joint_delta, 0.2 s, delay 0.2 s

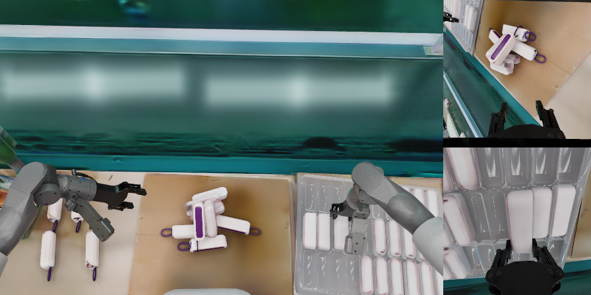R joints 101 59 -126 -86 -32 -50 42, 414 -357 70, 1 0 -100, 10 99 0, 36. L joints -63 72 75 -92 3 -48 -46, 424 229 152, 14 -66 -74, -42 64 -65, 54. Camera 59 -4 1197, 45 0 -89, 2 -100 1

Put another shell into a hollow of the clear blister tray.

R473489500513478516474513 L500500500500500500500501
